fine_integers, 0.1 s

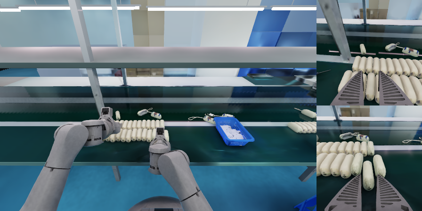R 431 12 32, 80 -4 -60, -4 -100 0, 40. L 488 279 111, 81 8 -58, 10 -100 0, 43. Base. Camera -120 25 603, 86 0 -50, 0 -100 0
43107,1212,3209,27918,-594,13914,4036,48817,27900,11090,-27473,-1331,-14263,4259,0,0,0

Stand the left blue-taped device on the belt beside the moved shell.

43044,1133,3906,27902,-659,13954,4143,48817,27891,11090,-27466,-1312,-14259,4362,-28,-1,5
